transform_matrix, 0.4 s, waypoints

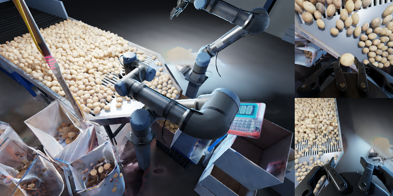R 376 -447 638, 50 1 -87, 1 -100 -1, 87. L 175 259 380, 1 0 -100, -6 -100 0, 51. Camera -318 678 1110, 43 -48 -76, -75 -66 -1
right matrix: 0.868 0.005 0.497 0.376 -0.001 -1.000 0.012 -0.447 0.497 -0.011 -0.868 0.638; gripper: 0.087
left matrix: 0.998 -0.062 0.006 0.175 -0.062 -0.998 0.003 0.259 0.006 -0.004 -1.000 0.380; gripper: 0.051

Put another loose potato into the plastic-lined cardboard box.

right matrix: 0.868 0.005 0.497 0.376 0.000 -1.000 0.012 -0.447 0.497 -0.010 -0.868 0.638
left matrix: 0.904 0.426 0.014 0.213 0.426 -0.905 0.008 0.391 0.016 -0.001 -1.000 0.478; gripper: 0.011
